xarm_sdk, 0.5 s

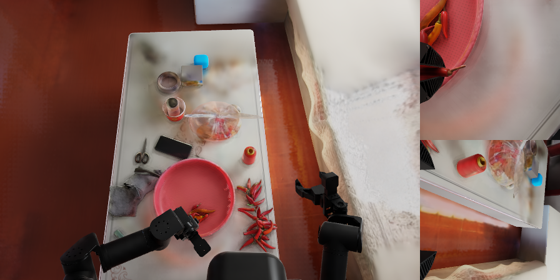R 480 -328 213, 79 23 -57, 27 -96 -1, 94. L 292 150 96, 1 -1 -100, -59 81 -1, 9. Camera 68 58 1440, 43 -1 -90, -3 -100 -1
right.set_servo_cartesian([480.3, -328.3, 212.8, -178.8, -55.6, 14.4])
right.set_gripper_position(850)
left.set_servo_cartesian([292.3, 149.6, 96.3, -179.4, 0.0, -143.6])
left.set_gripper_position(84)

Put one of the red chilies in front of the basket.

left.set_servo_cartesian([198.2, 202.2, 79.1, -179.9, -0.2, -176.8])
left.set_gripper_position(21)
